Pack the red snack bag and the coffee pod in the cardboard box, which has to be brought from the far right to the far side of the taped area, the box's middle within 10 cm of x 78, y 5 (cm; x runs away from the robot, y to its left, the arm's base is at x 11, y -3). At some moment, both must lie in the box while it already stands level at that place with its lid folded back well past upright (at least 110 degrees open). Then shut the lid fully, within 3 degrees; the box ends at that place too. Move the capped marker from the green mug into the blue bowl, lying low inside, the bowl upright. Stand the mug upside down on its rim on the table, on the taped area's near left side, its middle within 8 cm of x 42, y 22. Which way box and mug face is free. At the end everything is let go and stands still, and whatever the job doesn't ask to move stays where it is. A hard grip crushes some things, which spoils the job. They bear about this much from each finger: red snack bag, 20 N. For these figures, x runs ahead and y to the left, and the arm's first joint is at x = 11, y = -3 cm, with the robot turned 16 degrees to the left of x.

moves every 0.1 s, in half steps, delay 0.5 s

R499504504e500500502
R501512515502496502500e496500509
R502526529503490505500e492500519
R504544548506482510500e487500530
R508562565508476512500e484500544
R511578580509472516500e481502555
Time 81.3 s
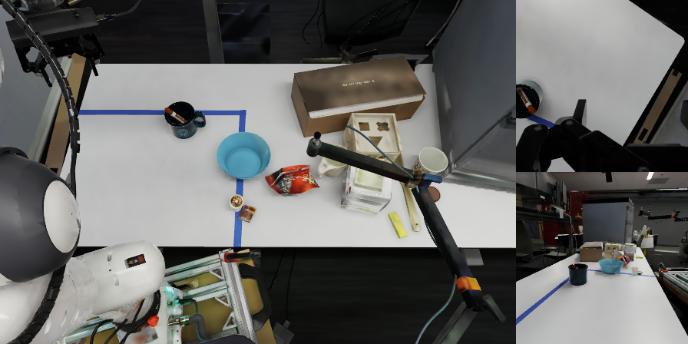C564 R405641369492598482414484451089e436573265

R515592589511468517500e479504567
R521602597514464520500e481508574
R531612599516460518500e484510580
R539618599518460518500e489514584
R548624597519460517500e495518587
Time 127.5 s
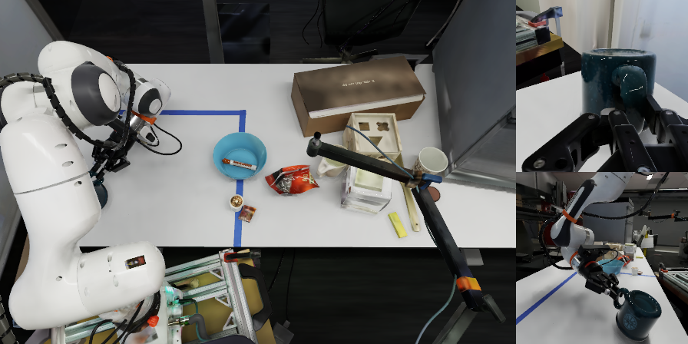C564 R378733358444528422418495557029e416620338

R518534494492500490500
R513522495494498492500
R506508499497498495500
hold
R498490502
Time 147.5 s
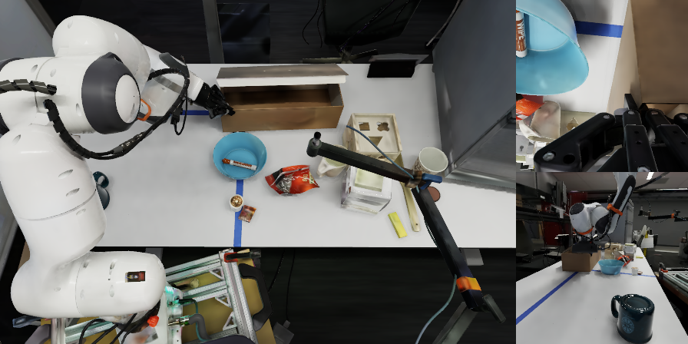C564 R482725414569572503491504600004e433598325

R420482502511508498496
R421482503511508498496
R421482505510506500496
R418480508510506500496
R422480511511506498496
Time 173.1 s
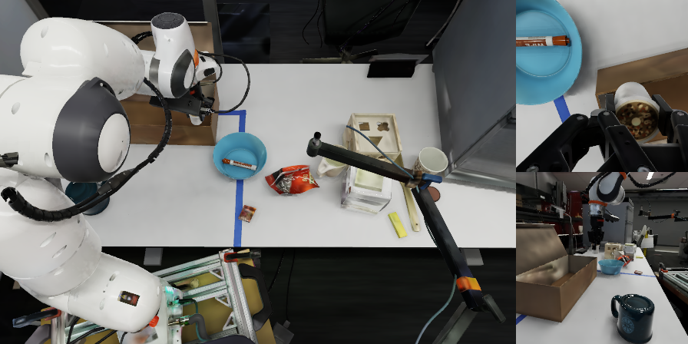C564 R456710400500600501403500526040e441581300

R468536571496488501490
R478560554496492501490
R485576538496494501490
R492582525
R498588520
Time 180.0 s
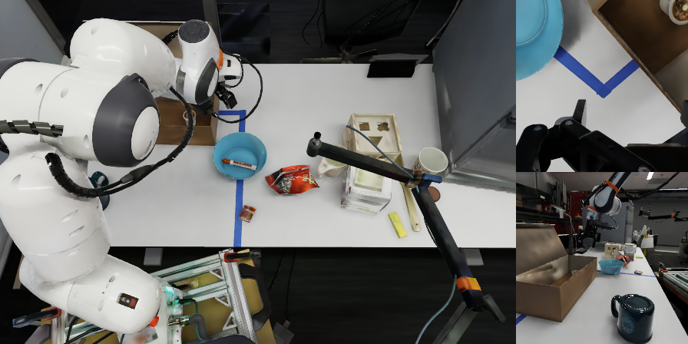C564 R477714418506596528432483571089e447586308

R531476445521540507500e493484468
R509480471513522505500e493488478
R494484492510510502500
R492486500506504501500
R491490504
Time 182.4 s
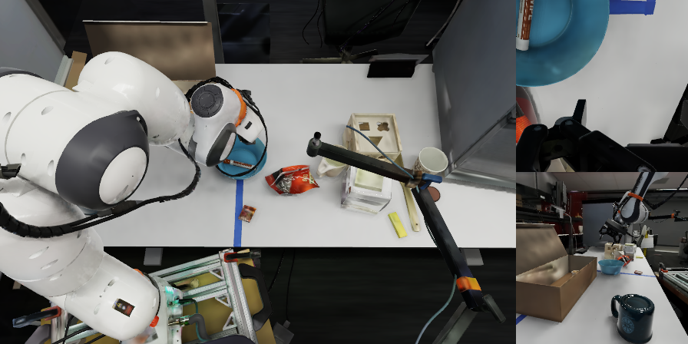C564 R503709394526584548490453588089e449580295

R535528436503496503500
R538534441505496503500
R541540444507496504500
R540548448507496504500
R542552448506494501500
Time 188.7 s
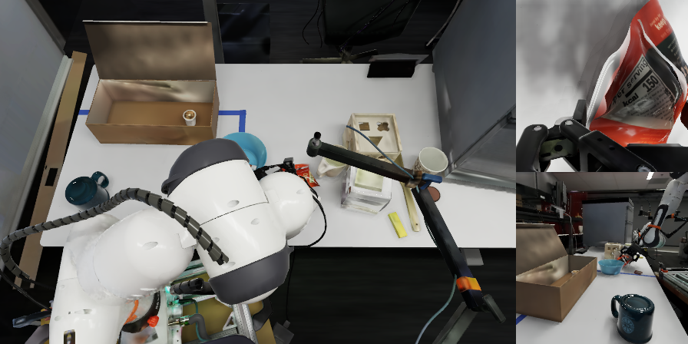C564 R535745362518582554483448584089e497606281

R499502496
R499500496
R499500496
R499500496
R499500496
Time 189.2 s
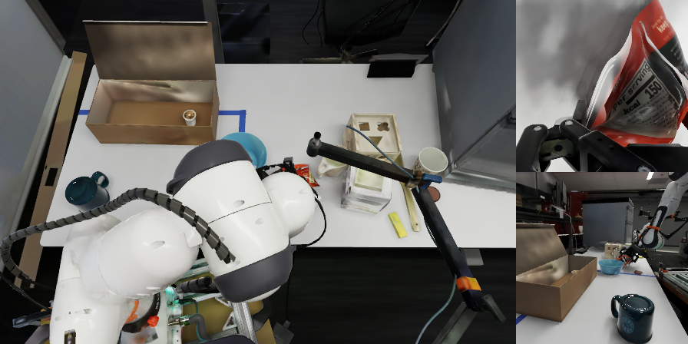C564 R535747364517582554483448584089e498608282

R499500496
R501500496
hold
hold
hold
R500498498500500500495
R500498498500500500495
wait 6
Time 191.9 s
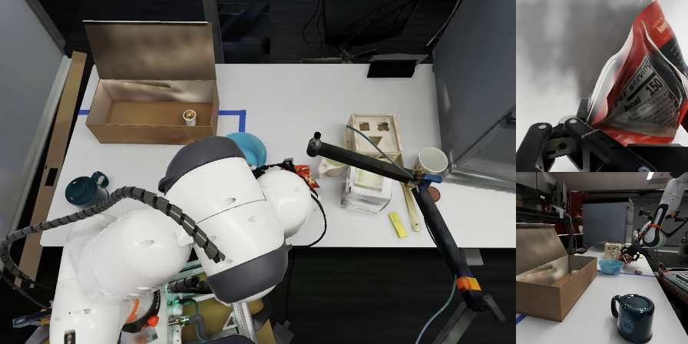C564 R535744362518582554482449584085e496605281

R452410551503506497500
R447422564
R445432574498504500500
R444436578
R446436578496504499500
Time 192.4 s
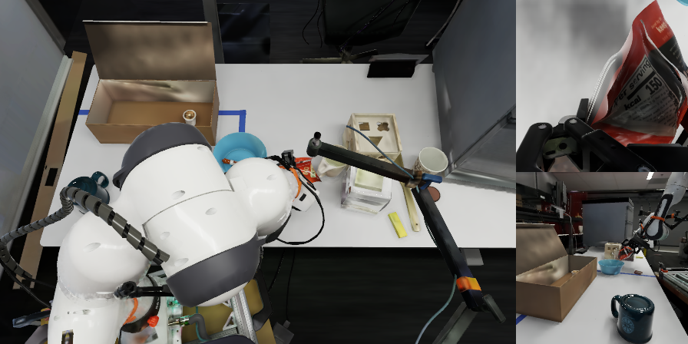C564 R533728361524580555483448584085e485593280

R446436576
R451438573498504500500
R458442567
R468448560500504500500
R481458547
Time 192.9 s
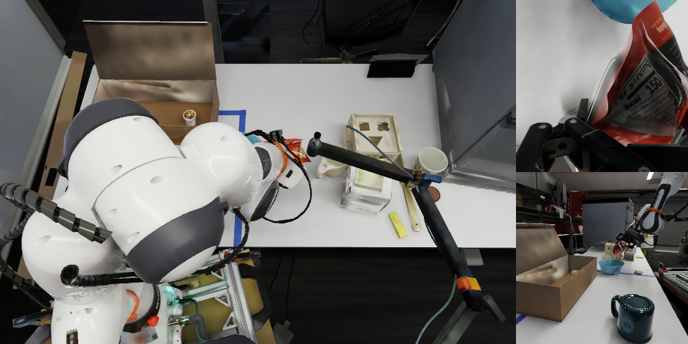C564 R526719371525581554482449584085e474586283

R484462544
R486466542
R485468542
R485468542504504501500
R487468538
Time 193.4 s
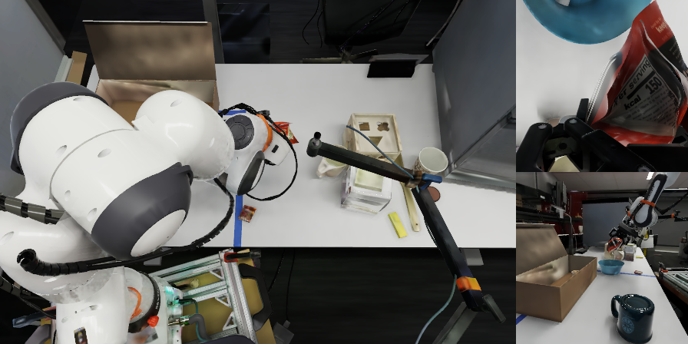C564 R516711382524583550482453587085e463582287

R490468537
R490468537
R490468537504504499500
R493472531
R494474527
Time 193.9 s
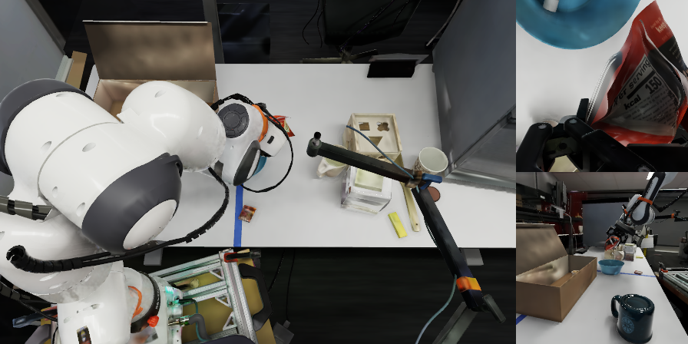C564 R514709385524584549482454587085e460581288

R497476524
R500476520
R500478520
R500478520
R498480520
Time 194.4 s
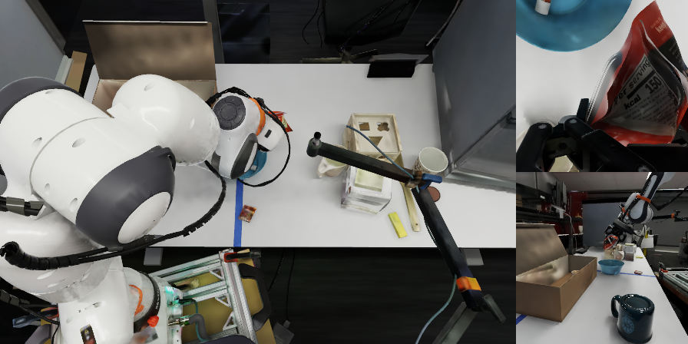C564 R512708388524584549482455587085e458580289

R497486514
R499494506
hold
hold
hold
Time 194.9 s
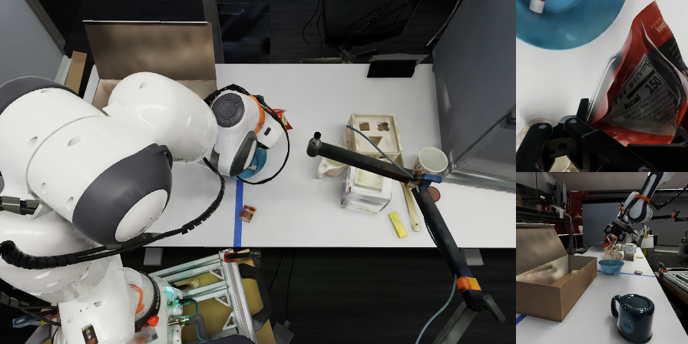C564 R512706389525583549483454587085e457580289

hold
hold
hold
R493502505e502500500
R478504518499500504500e501502506
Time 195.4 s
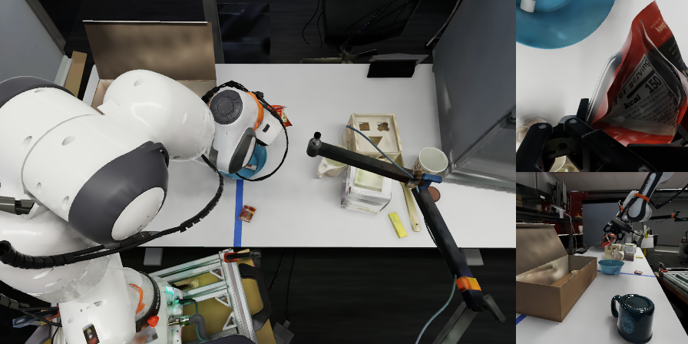C564 R512704391526583550483453587085e456580289

R457506537498498508500e497504512
R431506560497498512500e496506520
R406506579497498514500e493508529
R380508596494498517500e489510539
R362514604492498517500e487514548
R347518607490500516500e483518556
R333520606490502516500e480520561
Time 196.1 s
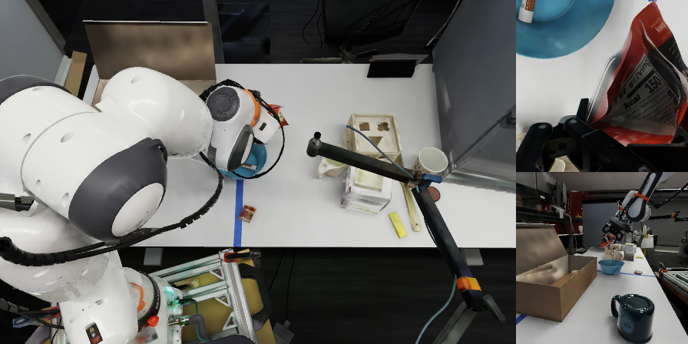C564 R508705393524584549485453587085e455580290

R323522602489504514500e473524566
R317522594488504510500e464524568
R313522583488506506500e456526566
R315520573489508502500e449526564
R320518564490508498500e444526559
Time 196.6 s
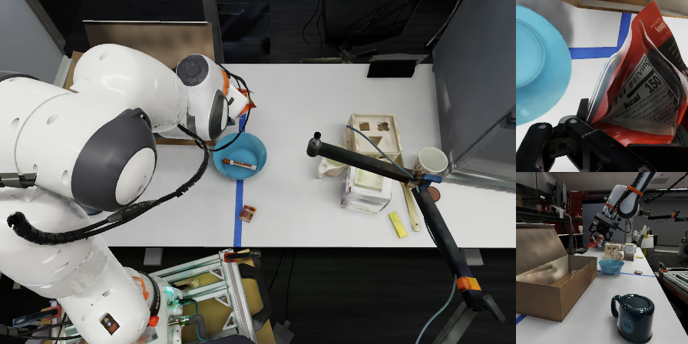C564 R482705409515588545490456589085e449580296

R328514554493510494500e439526554
R340510546498510491500e436526547
R356508537500510490500e437526541
R376508532502508490500e443524534
R400508527502506490500e450522530
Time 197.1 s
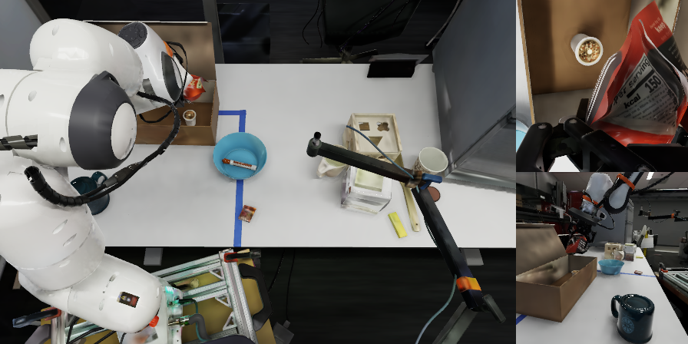C564 R443706423510592538496462593085e440583304

R427510525504506491500e461520526
R458512521504504493500e474518525
R485516519501502494500e485516521
R502518519
R509518516
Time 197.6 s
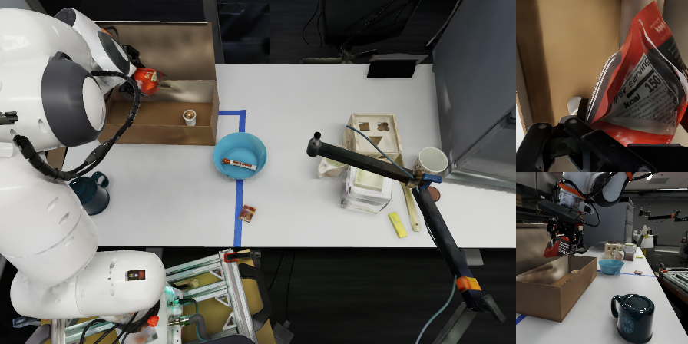C564 R411704428516592535501464593085e428585309

R507518514
R503518513
R501518513
R502516511
R502512509
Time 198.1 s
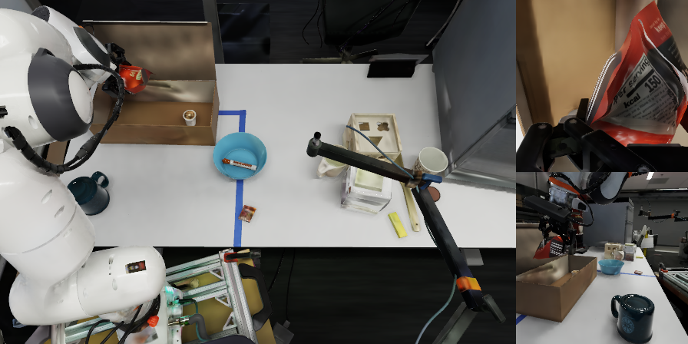C564 R403703429519592536503463593085e423586310

R501506506
hold
hold
R500496498
R501496496
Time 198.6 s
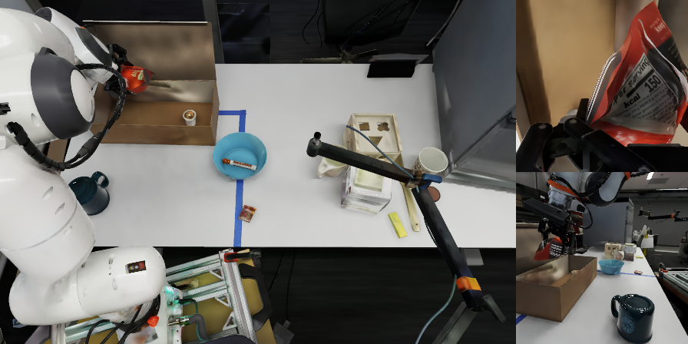C564 R403705430519591536502463593085e423587311

R501498496
R501498496
R501498496
R501498496
R501498496
R501498496
R501524496
R501552496
R499574496
R496592499
R493592503
R493586505
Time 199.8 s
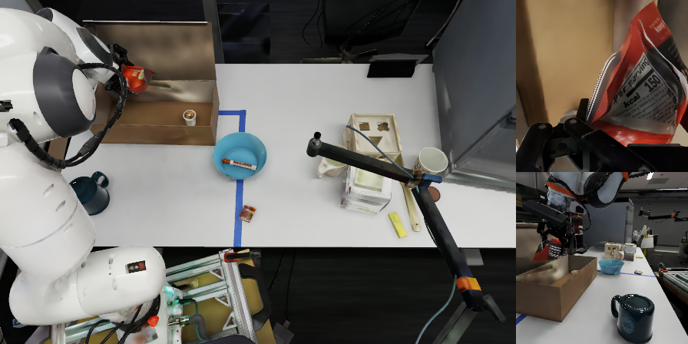C564 R403706431520591536501463593084e423588312

R492574506
R493566511
R493560513
R493556515
R492556517
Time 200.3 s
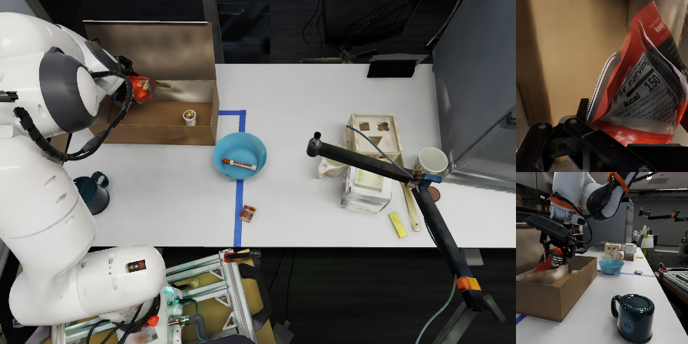C564 R404718429521591535502464593084e422591317

R492558517
R492558517
R492560517
R492558517
R492558517
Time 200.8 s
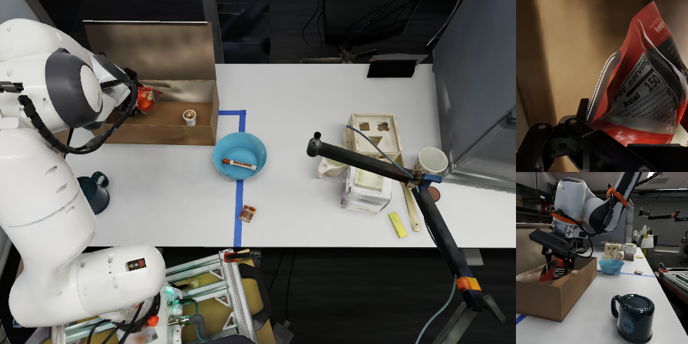C564 R404729428521591535502464593084e420596322

R492548517e468536524
R493538515e467532517
R491526514504498501505
R489516512502500502505
R491512512
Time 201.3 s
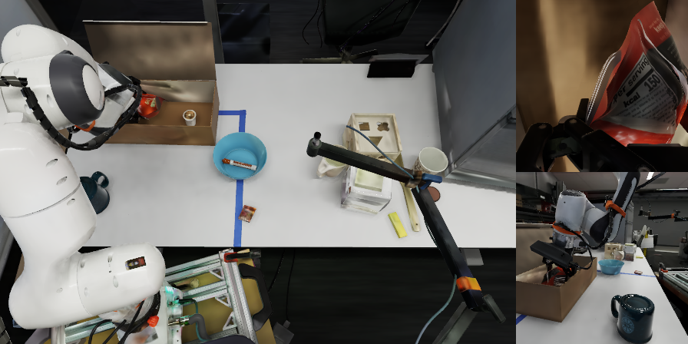C564 R404737428521592535502464593084e418601326

R493510511
R495510511
R496512509
R494512507
R497510505
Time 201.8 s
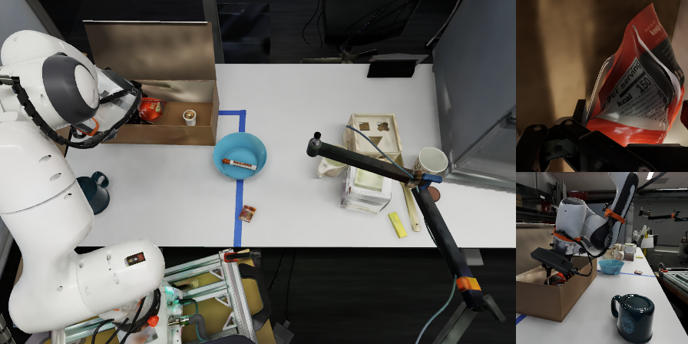C564 R404742429521591536500463593089e414604328

R497506503
hold
R497482495
R494466488
R492448482
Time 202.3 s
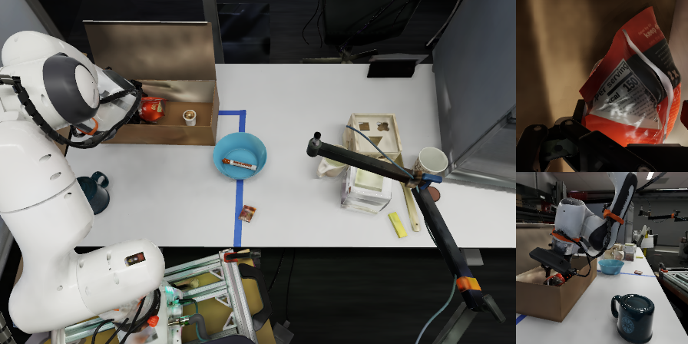C564 R403743430520591536503463593089e414605328

R493434476
R495422466
R499416457
R500410453
R501406451
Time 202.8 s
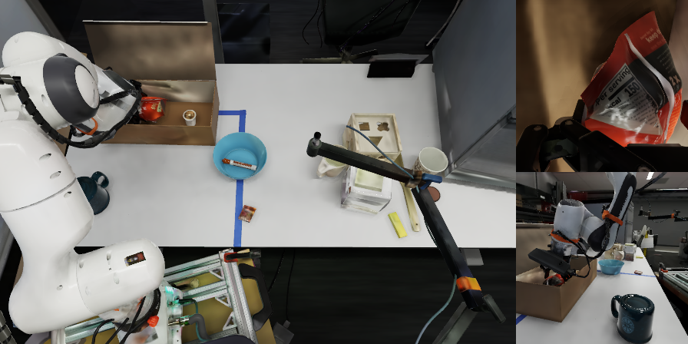C564 R403743431520591536502463593089e413606329

R503402451
R505402450
R507402450
R509402453
R511404453
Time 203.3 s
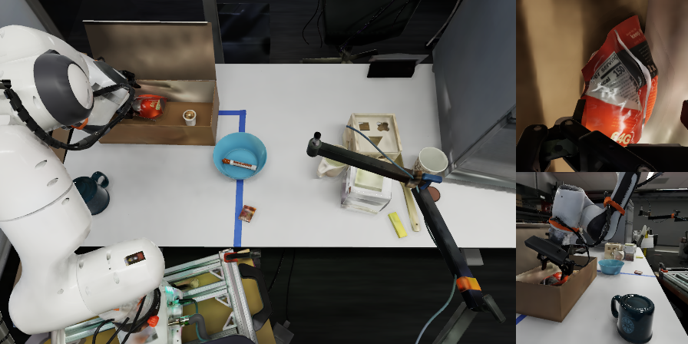C564 R400733431519590538501461592089e414600324

R511404453
R512430456
R512456458
R513480462
R514492464
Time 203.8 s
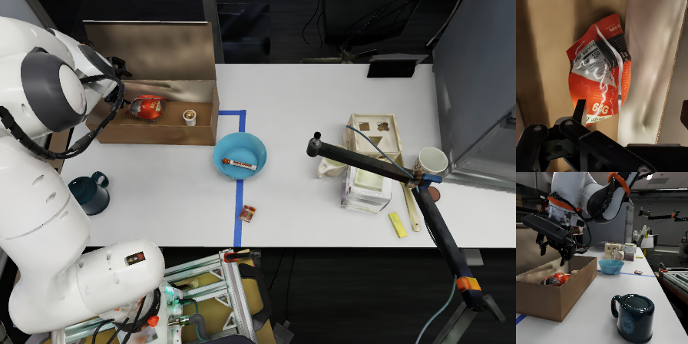C564 R398715430519591538501461592089e417591315

R513496468
R513492470
R510490476
R506488481
R505492489
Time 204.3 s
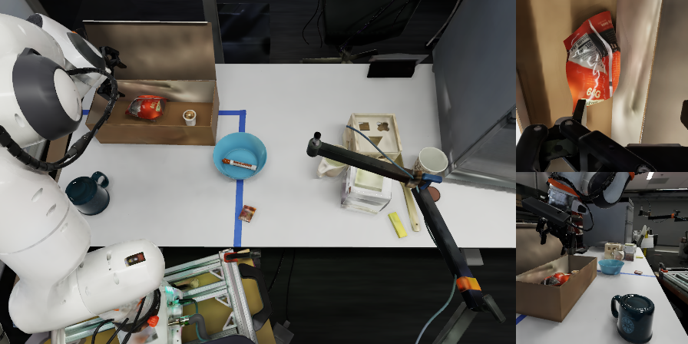C564 R398706428519591538501461592089e420586309

R501496494
hold
R499504504
R499504506
R499504506
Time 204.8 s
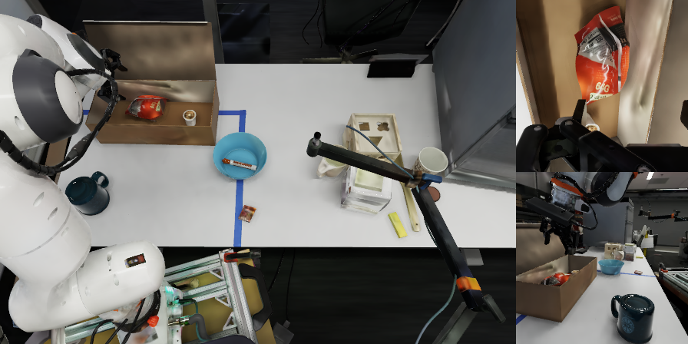C564 R400705424520591536502463593089e421585308

R499504506
R499504506
R499504506
R499504506
R499504506
R511474533500498502500
R523444563497498505500
R534418587494496507500
R539404599494496509500
R536404602492496508500
R532410606492496508500
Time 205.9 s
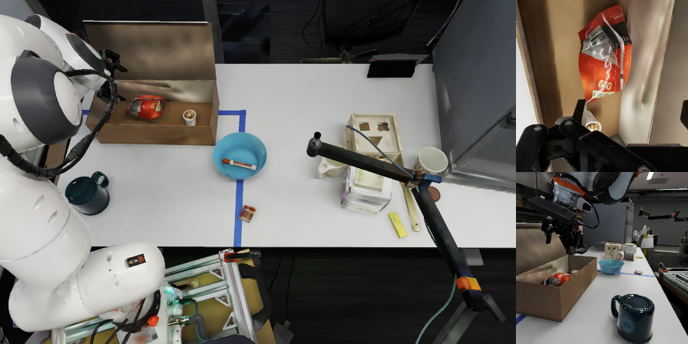C564 R400704423520591536501463593089e422584307

R521432607492496506500
R510454609495498505500
R503472603495498505500
R499496606
R495512612
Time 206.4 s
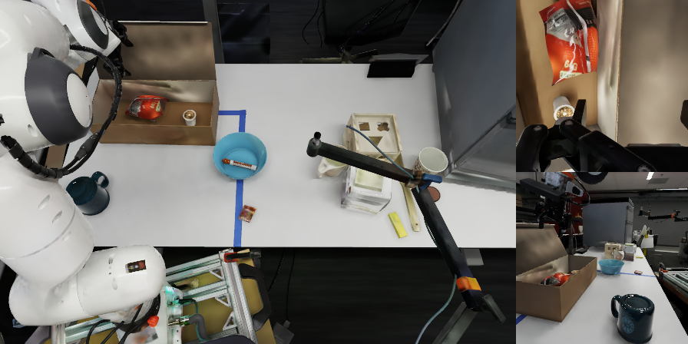C564 R407690435515593533502466594089e424585308

R495520603
R494540583
R493556560
R493566531
R493568513
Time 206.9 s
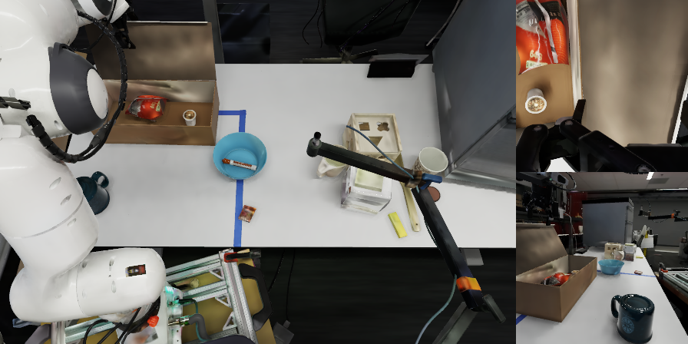C564 R411679453512594531501469595089e425592318

R494538480
R495510450502500502500
R498488426
R500476402498502500500
R500472383
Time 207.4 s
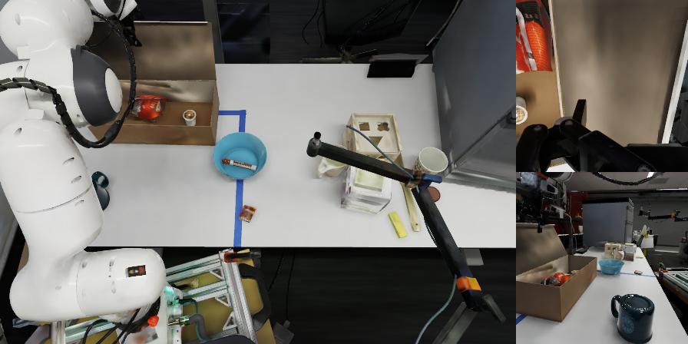C564 R411689463512595529501471596089e424601328

R499474377496504499500
R500482373
R502488371498504500500
R503494378
R503502378498504500500
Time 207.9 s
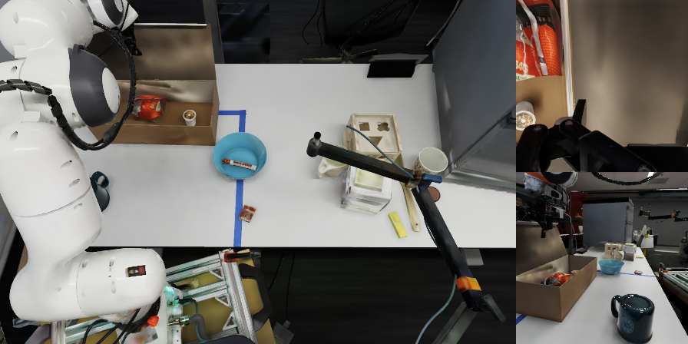C564 R410692457510595528500472596089e424598325

R500510379
R499512385498504500500
R498522389
R500528391500506498500
R500532398500506498500
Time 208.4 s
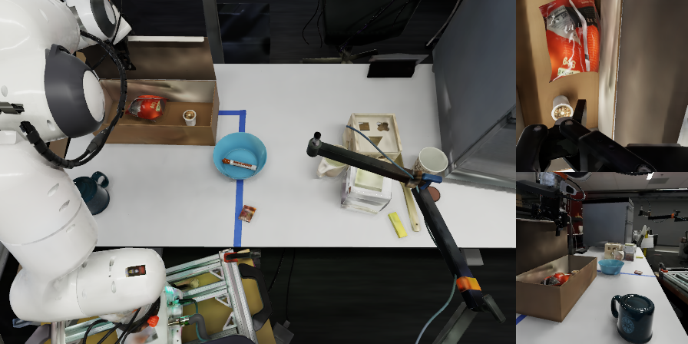C564 R409691438510596524499476597089e426588313

R503540404500504498500
R504548411500504498500
R504550417500504498500
R503558425500504500500
R501564433500504500500
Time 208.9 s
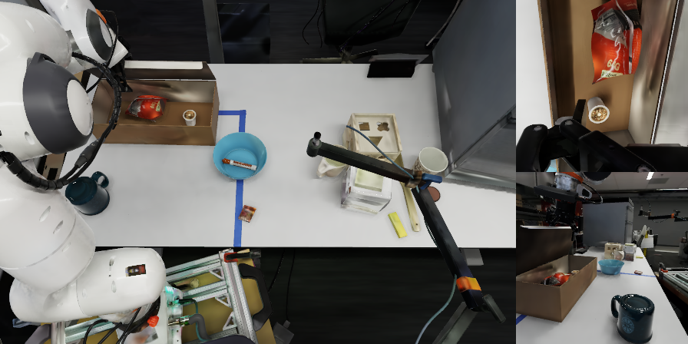C564 R409696420510597520500480598089e427582303

R501564441
R500566453500504498500
R500570463
R499568477500504500500
R499564485
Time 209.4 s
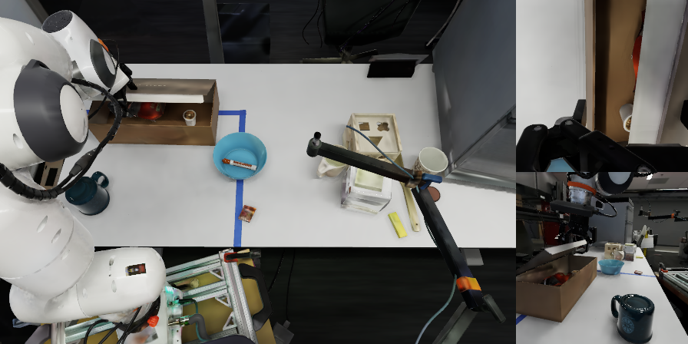C564 R409708406510598516500484599089e427580300

R501556494
R502550498502504498500
R502540500
R499534504
R499520506
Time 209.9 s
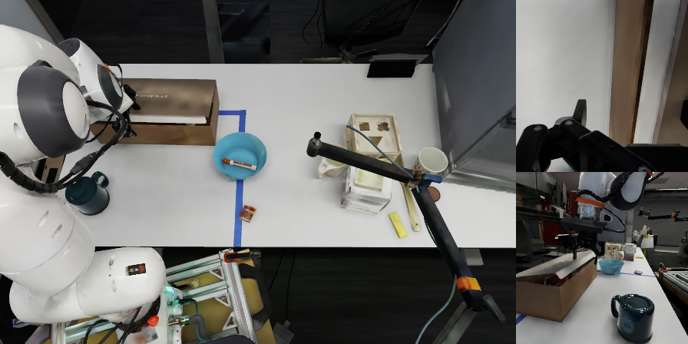C564 R409719398510598514500486599089e427581301

R500510508
R500504508
R500504508
R500468500
R499430494
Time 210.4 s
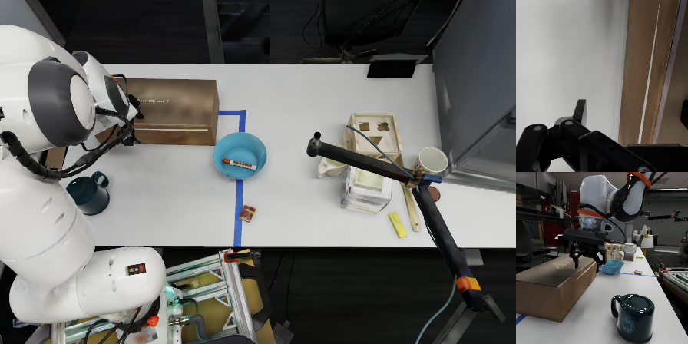C564 R409728396510599512500488599089e426584307

R499394485
R502366474
R500364463
R499376457
R501416457
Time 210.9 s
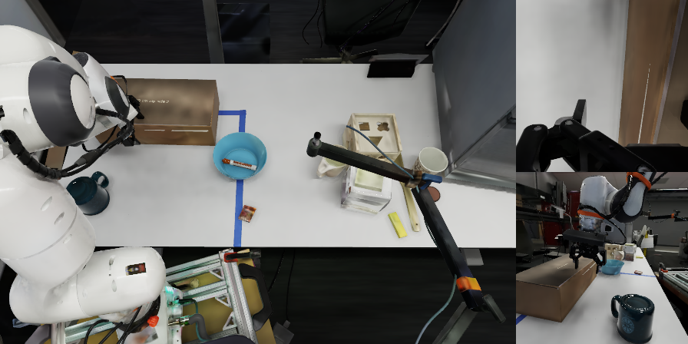C564 R409728396510599513500487599089e426584306

R500454463
R501482469
R499494475
R499496479
R498494483
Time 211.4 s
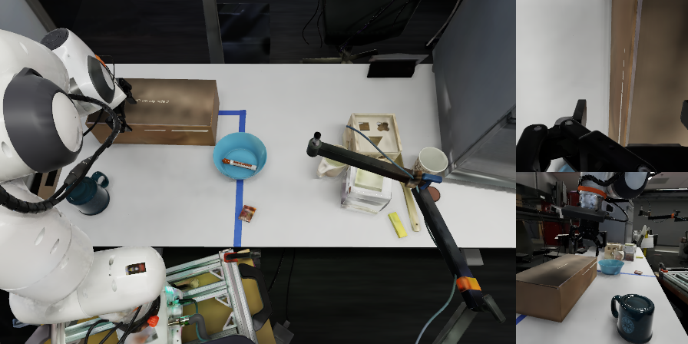C564 R409710396512598515502485599089e427578294

R499492485
R499490487
R500492492
R499496496
hold
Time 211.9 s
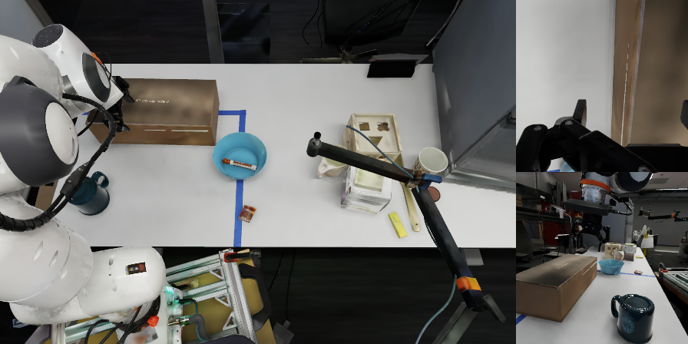C564 R409705393512598515502485599089e428576289

hold
hold
hold
hold
hold
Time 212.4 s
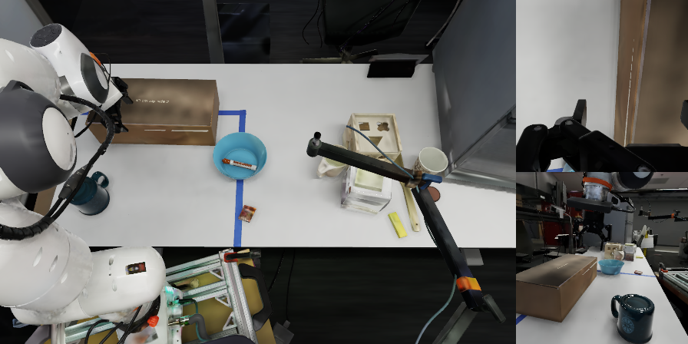C564 R409704392511598514501486599089e428576287

hold
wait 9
R499498504
R499498504
R499498504
R499498504
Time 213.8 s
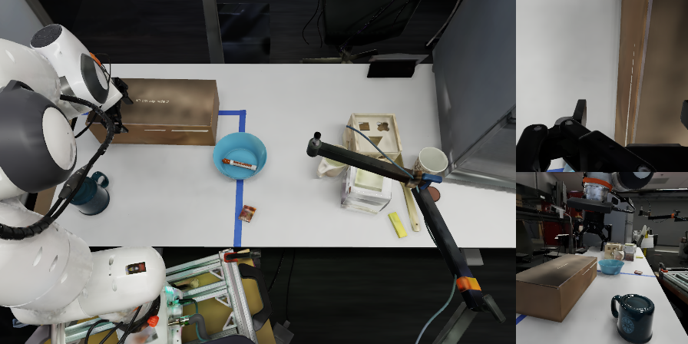C564 R409704391511598514501486599089e428576287

done
